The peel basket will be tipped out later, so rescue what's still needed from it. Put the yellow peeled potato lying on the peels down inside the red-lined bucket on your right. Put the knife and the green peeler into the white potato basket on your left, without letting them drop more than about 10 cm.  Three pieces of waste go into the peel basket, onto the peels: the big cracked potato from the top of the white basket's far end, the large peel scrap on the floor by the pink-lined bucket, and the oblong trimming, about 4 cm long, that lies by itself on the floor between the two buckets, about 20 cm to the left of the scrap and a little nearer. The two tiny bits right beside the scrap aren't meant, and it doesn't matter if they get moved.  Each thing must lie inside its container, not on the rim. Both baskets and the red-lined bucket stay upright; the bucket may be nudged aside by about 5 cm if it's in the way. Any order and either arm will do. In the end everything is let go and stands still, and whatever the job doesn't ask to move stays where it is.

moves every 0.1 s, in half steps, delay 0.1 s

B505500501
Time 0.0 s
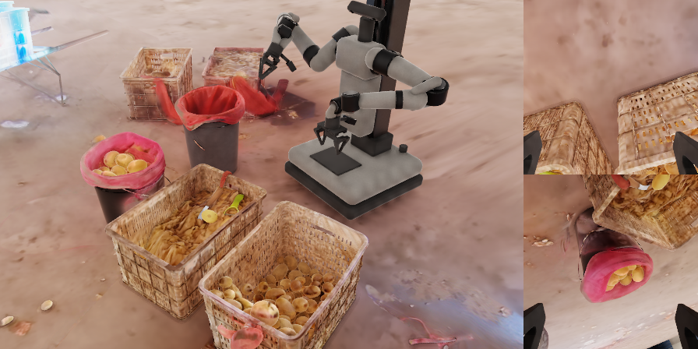C534 R497681688452582470505468405089e531659792 L565731631501600498557498418089e646663615

B510501503
R501504503 B515501504
B518501505
B519501505
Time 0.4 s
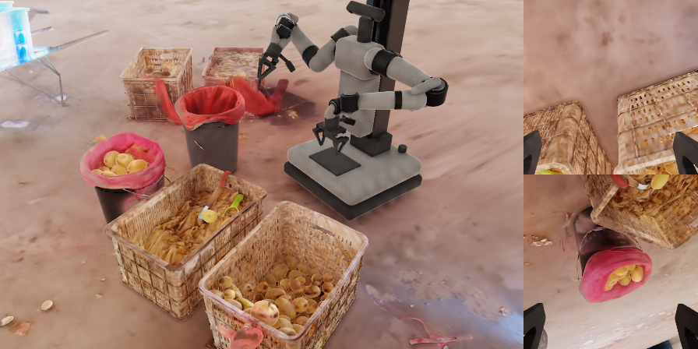C534 R495681686452582469505468405089e529659790 L563731629501600498557498418089e645663614

B519502505
B519502505
B519502505
B519502505
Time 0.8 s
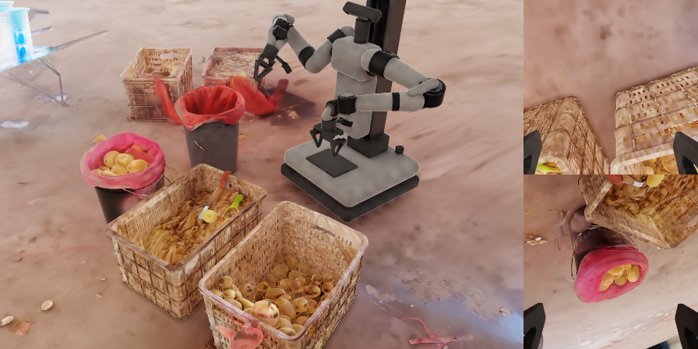C534 R492681681452582469506468405089e524659786 L560731625501600498558498419089e642663611

B519502505
B519502505
B519502505
B519502505
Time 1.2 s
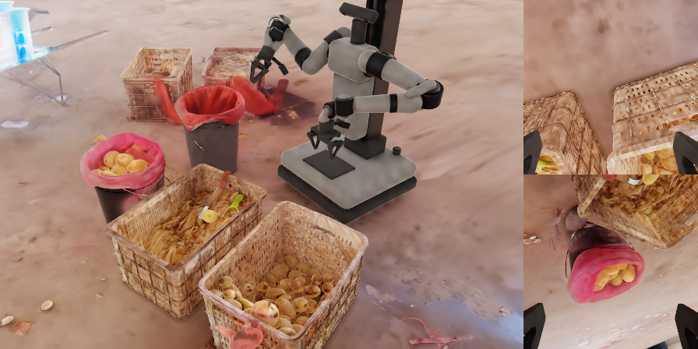C534 R488681677453582468507468406089e519659782 L557731622501600498559498419089e639663608

B519502505
B519502505
B519502506
B519502506
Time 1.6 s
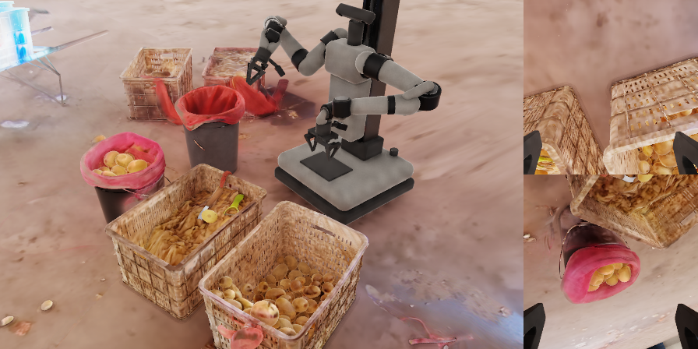C534 R485681673453582468508468406089e515659778 L554730618501600498560498420089e636663605

B519502505
B519502505
B519502505
B519502505
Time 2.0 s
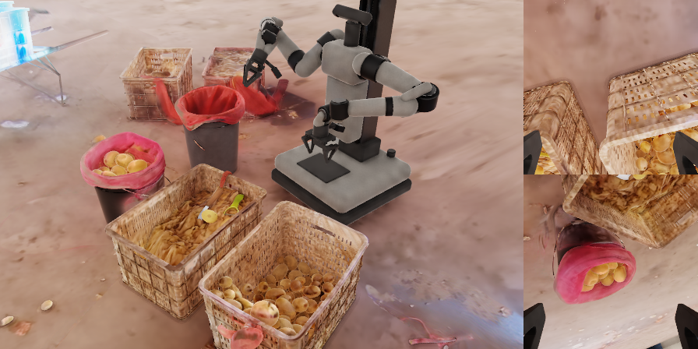C534 R481681668453582467509468406089e510659774 L551730614501600498561498421089e634663603

B519502505
B519502505
B519502505
B520501505
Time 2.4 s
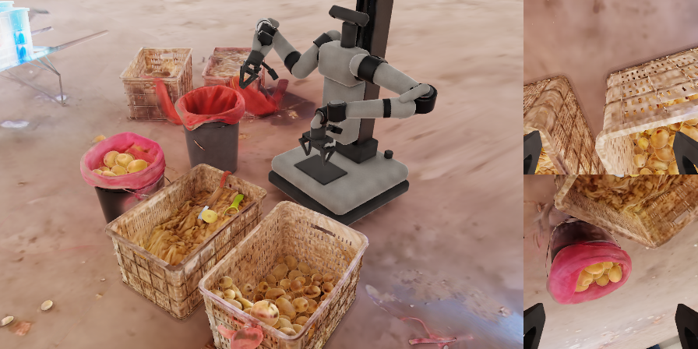C534 R478681664454582467510468406089e506659770 L549730611501600498562498421089e631663600

B520501505
B520501505
B519502505
B519502506
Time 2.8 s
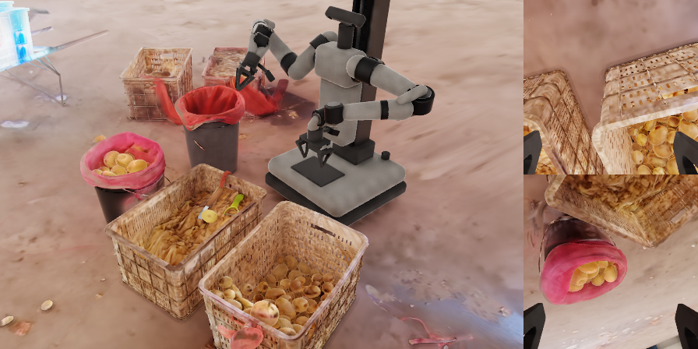C534 R474681659454582466511468406089e501659766 L546730607501600498563498422089e628663597

B519502506
B519502505
B519502505
B519502505
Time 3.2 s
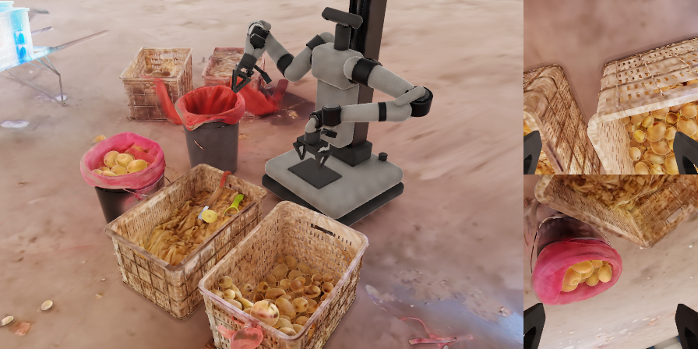C534 R471681655455582466513468406089e497659761 L543730603501600498563498423089e626663594

B519502505
B519502505
B519502505
B519502505
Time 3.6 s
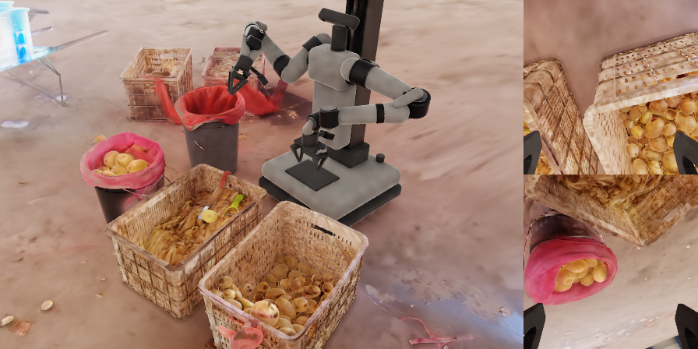C534 R468681650455582465514468406089e492659757 L540730599501600498564498423089e623663591

B519502505
B519502505
B519502505
B519502505
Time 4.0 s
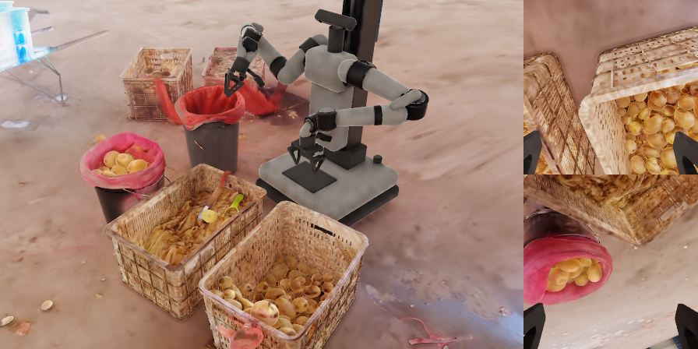C534 R465681645455582465515468406089e488659753 L538730596501600498565498424089e621663588

B519502506
B519501506
B520501505
B520501505
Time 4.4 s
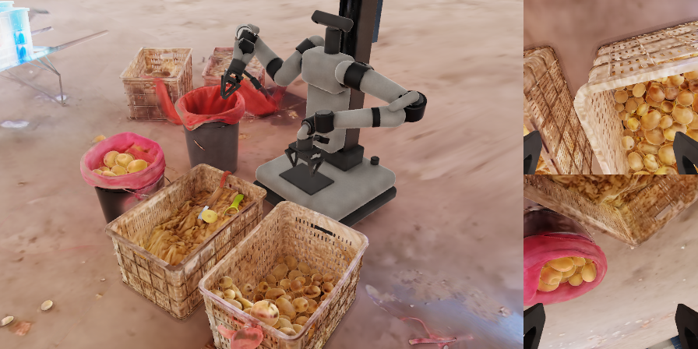C534 R462681641456582464516468407089e484659748 L535730592501600498566498425089e618663585

B520502505
B519502505
B519502505
B519502505
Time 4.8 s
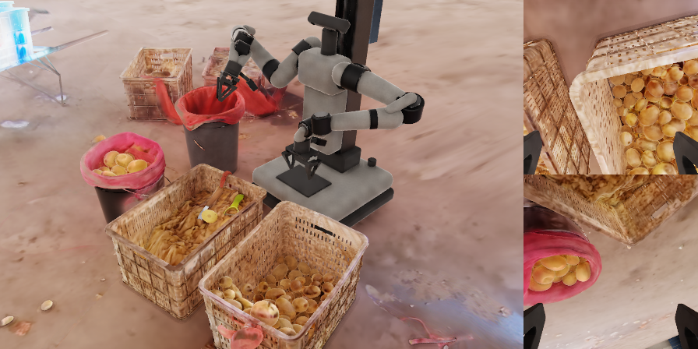C534 R458681636456582464517468407089e479659744 L533730588501600498567498426089e615663582

B519502505
B519502505
B519502506
B519502505
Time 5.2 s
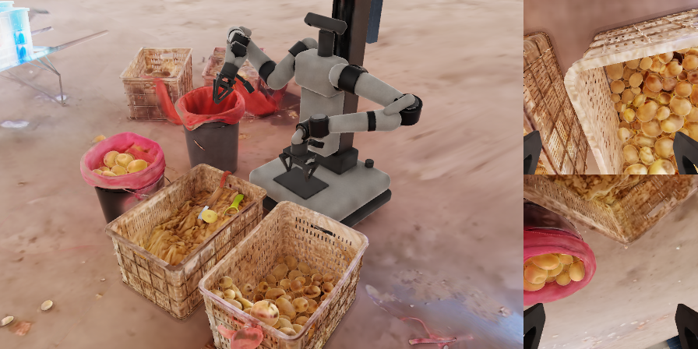C534 R455681631456582463518468407089e475659739 L530730584501600498568498426089e613663579

B519502505
B519502505
B519502505
B519501506
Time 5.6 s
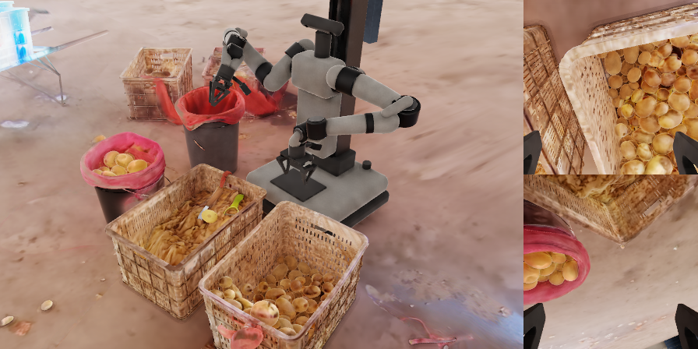C534 R453681627457582463519468407089e471659735 L528730580501600498568498427089e611663576

B519501505
B519501505
B520502505
B520502505
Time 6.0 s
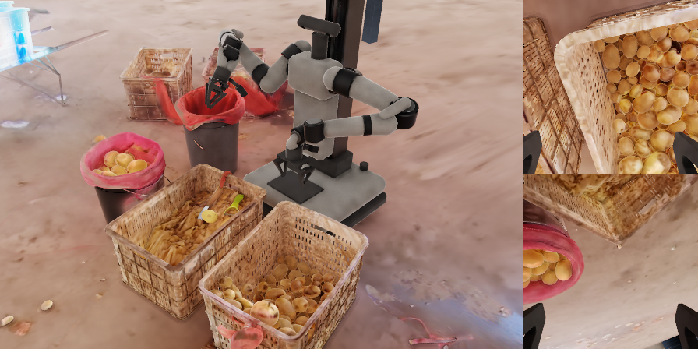C534 R450681622457582463520468407089e467659730 L525730576501600498569498428089e608663573

B520502505
B514502504
B509501502
hold
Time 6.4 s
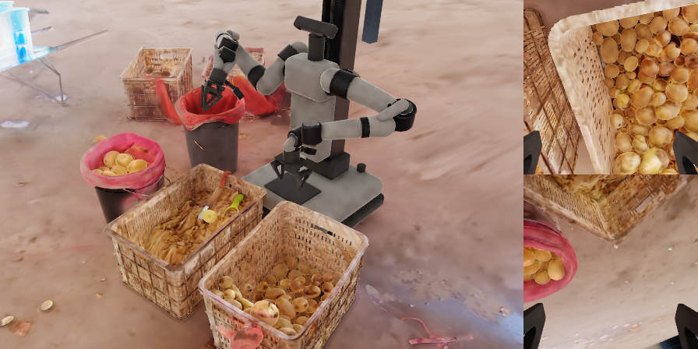C534 R447681618458582462520468407089e464659727 L523730573501600498570498428089e606663571

hold
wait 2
R495504523496494493500 L495500482499488501500
R491510547490490485500 L488500463496476504500
R482516574480488475500 L482498435493458507500
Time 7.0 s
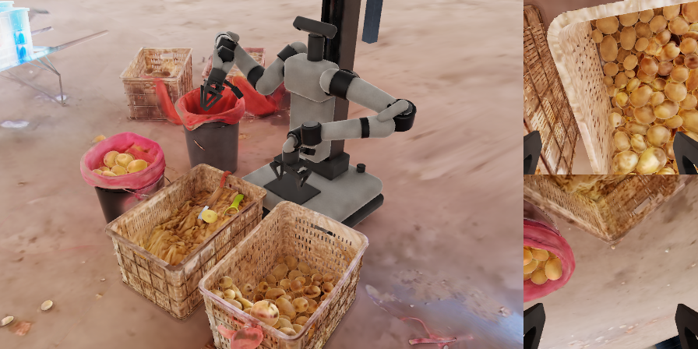C534 R447681621462583458524466409089e467666730 L522730570500600497575498434089e606662570

R475522590474486469500 L479498418493446510500
R465530600467488462500 L480500408492438511500
R464538601463488461500 L480502411493436513500e499488501
R458554590455494460500 L480502414495438514500e497492500
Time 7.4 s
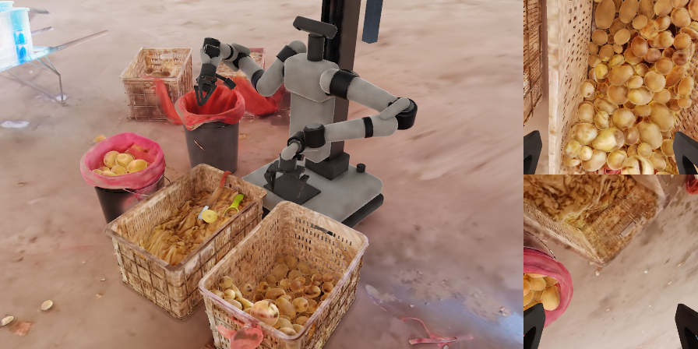C534 R441687640486578439524443421089e479684741 L517730554494600492595503470089e606661571

R456566577451500458500 L479496413493438516500
R454582539454512458483e547574503 L472488417492440520500
R451586508455520460483e532572490 L475494425493440521500
R458574463458526468491 L478494431495440523500
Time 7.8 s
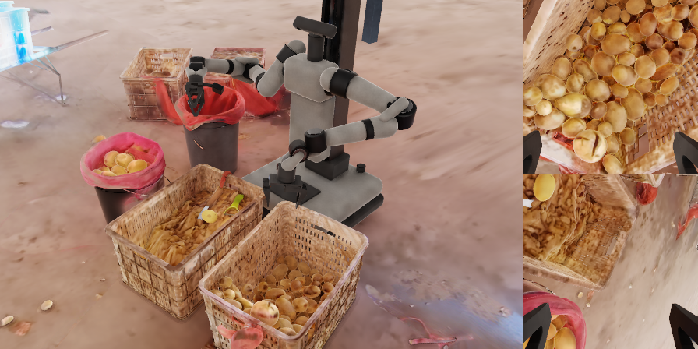C534 R433705649504556417497417444071e489698744 L513729537489598483598514513089e605662570

R455562440463532472500 L482498435496440524500
R464572419471530469500 L483502445499442527500
R469574412475528468500e474524472 L486502451501442528500
R477562409488526469500e464516468 L489502456499442530500
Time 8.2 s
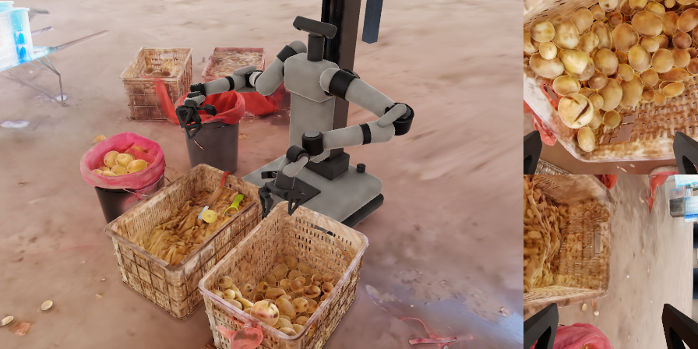C534 R425722634495538408467412466071e488704741 L510728525480595475580530551089e604667569

R483548408499524469500 L492502462499444530500
R494530417515520473500 L494504469502446532500e490528499
R506524425529516473500 L491502472502446535500e489534497
R517508439541510478500 L495500468502446535500
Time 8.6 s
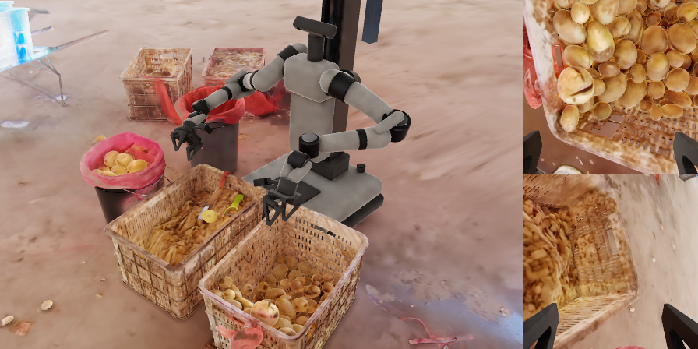C534 R424733618489548413442426466071e479703734 L509728517472589465545545578089e602674569

R523498450546508481500 L495502468505448535500
R525484463548504485500 L501508470509450537500
R526480470549502486500 L502512472511450538500
R522474474552500489500 L509516467512448539500
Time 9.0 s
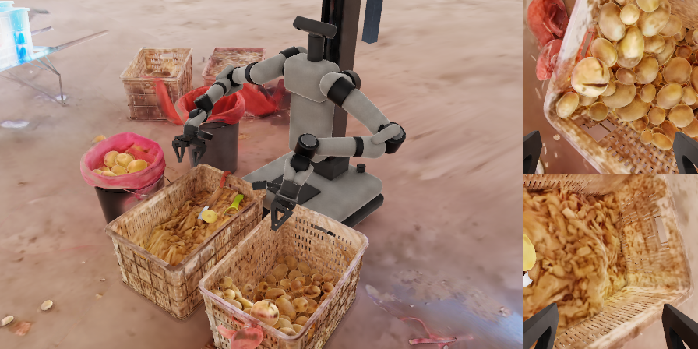C534 R431735611496577436430452447071e467694725 L509725510463582456501548588089e599687571

R524472473551500491500e440446415 L506520470514450541500
R522476468551502491500 L508518469515450542500
R523486470554504490500 L508516469516452544500
R529506467551502491500 L505518463518454545500
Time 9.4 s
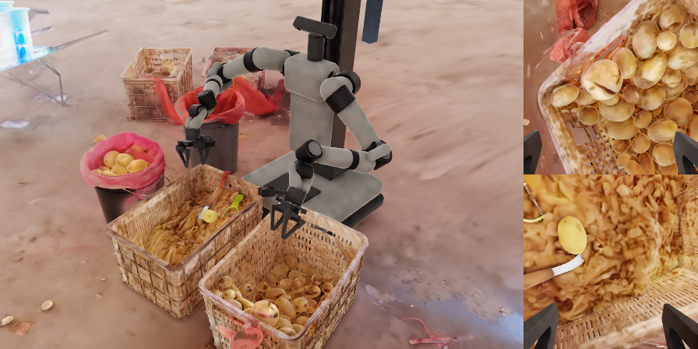C534 R438736608504596472426484435071e457686708 L510726502457574448459535584089e590706578

R530522465548502491500 L502522460518454545500
R528550474537502494500 L492534451519458546500
R526568478524500495500e501490426 L483542442519460546500
R517564488514500497500e502494458 L468552436515470536500
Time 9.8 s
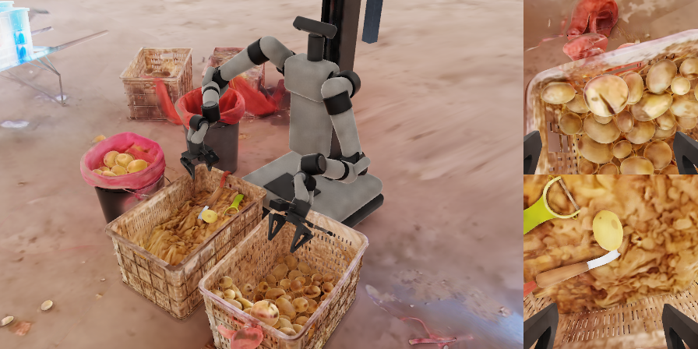C534 R444746603510599499426507433071e454683690 L511733491452567443428507569089e575717585

R504548496506502500500 L451544433509478528500
R493514493 L458534446503488514500
R496508499 L470524459500494506500
R497504500e499488496 L484508479
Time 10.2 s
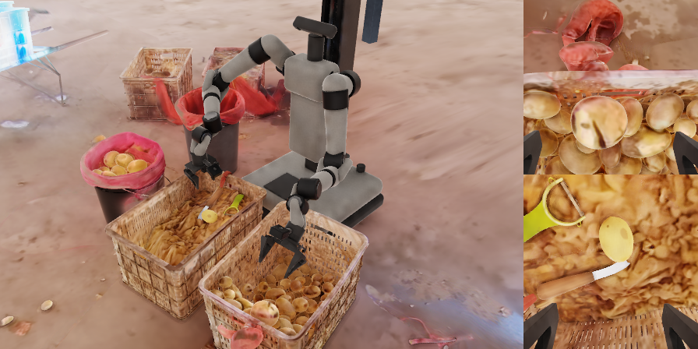C534 R445751603511599501425509434071e455683686 L504741480450563441421495561089e562716586

R497504500e499488496 L494500492
L501496496
R493498499 L501496496
L501494496
